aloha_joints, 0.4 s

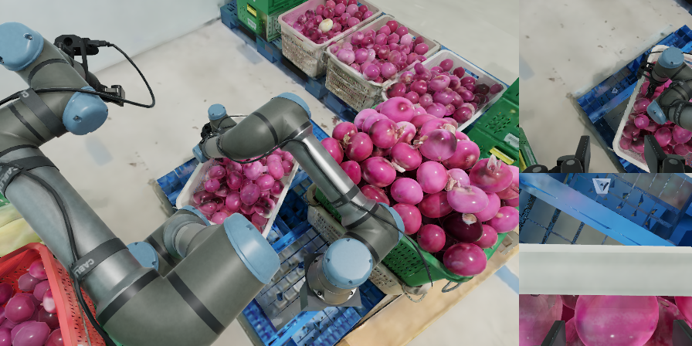R joints -49 -160 -70 -42 90 -24, 647 117 248, -1 0 -100, 91 -42 0, 88. L joints -45 -55 -111 -85 72 41, 376 338 910, 46 -1 -89, 0 -100 1, 50. Camera -184 -49 1496, 50 0 -87, -1 -100 -1
[-0.782, -0.958, -1.934, -1.484, 1.253, 0.723, 0.57, -0.857, -2.784, -1.229, -0.730, 1.577, -0.424, 1.00]

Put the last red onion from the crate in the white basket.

[-0.782, -0.958, -1.934, -1.484, 1.253, 0.723, 0.57, -0.857, -2.731, -1.254, -0.759, 1.577, -0.423, 1.00]
